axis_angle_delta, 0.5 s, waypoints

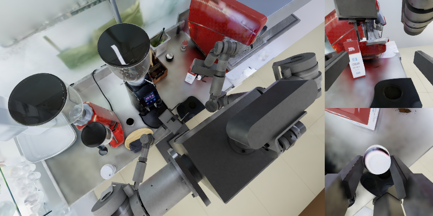R 322 -286 208, 2 0 -100, -76 -65 -2, 29. L 210 -68 179, 15 -98 16, -97 -17 -15, 79. Camera 113 182 1038, 20 -16 -97, -58 -82 1

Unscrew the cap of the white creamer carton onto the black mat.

right position: -5.3 2.4 -5.9; rotation: 0.03 0.05 -1.00 19.1; gripper: 1.8
left position: -3.6 18.5 -2.0; rotation: 0.79 0.30 0.54 7.1; gripper: 8.0
